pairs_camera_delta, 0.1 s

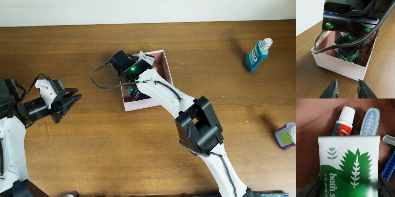R -21 -68 959, 13 -5 99, 96 26 -11, 54. L -210 -13 730, 77 -37 52, 56 77 -29, 20. Camera 907, 1 -37 -93

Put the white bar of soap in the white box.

R: position x=-2 y=+0 z=+0 rotation rx=+0.7 ry=-1.8 rz=+0.2 grip=-13 | L: position x=+0 y=+0 z=+0 rotation rx=+0.0 ry=+0.1 rz=+0.0 grip=-1
